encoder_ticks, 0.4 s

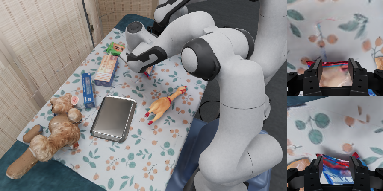R joints -16 21 5 -125 22 152 25, 586 -339 93, 17 18 -97, -97 18 -14, 40. L joints -44 34 13 -106 -29 146 -129, 570 -129 91, 7 -22 -97, 95 -28 13, 40. Camera 154 593 981, 27 -51 -81, -88 -48 1
1869,2290,2108,631,2294,3775,2328,40,1545,2430,2196,846,1717,3709,586,40

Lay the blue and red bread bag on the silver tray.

1858,2350,2118,647,2312,3817,2297,40,1557,2474,2175,852,1688,3754,603,40
